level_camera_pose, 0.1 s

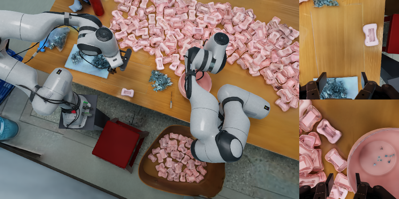R 309 1129 491, -2 100 7, -14 7 -99, 44. L -195 1107 471, 0 100 0, -33 0 -94, 69. Camera 1293, 0 97 24, 100 0 0
R577782373498600507486507401044 L451777368500600500467500406069

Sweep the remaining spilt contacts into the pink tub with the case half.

R579779372502600507484507402045 L451777368500600500467500406068
